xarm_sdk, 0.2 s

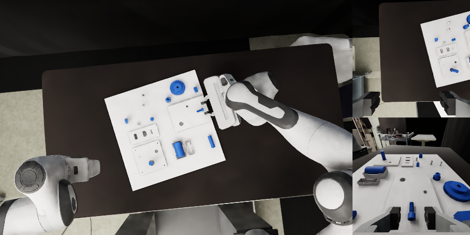R 553 -107 56, -17 77 -62, 98 22 1, 32. L 380 350 292, 2 1 -100, -3 -100 -2, 78. Camera 402 23 1285, 10 -1 -99, -10 -99 0
right.set_servo_cartesian([552.9, -107.1, 55.6, 179.4, -52.0, 103.0])
right.set_gripper_position(345)
left.set_servo_cartesian([379.8, 350.2, 292.1, -179.1, -0.9, -1.6])
left.set_gripper_position(850)

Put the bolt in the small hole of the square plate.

right.set_servo_cartesian([552.2, -102.8, 53.5, 179.4, -51.9, 102.8])
right.set_gripper_position(352)
